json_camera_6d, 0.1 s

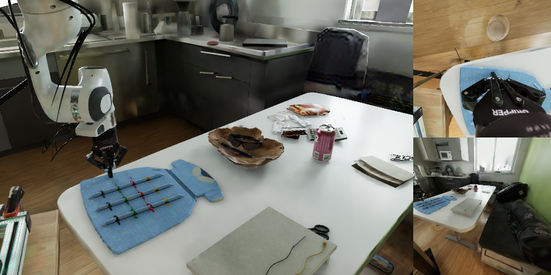R -312 117 1025, 0 90 44, 85 -23 47, 1. Camera 572, 0 -90 -44
{"arm": {"position": [-0.312, 0.117, 1.025], "rotation": [-0.519, -0.374, 0.768, 0.855, -0.229, 0.466], "gripper": 0.001}}

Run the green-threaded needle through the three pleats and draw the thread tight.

{"arm": {"position": [-0.316, 0.114, 1.027], "rotation": [-0.525, -0.372, 0.765, 0.851, -0.230, 0.472], "gripper": 0.000}}
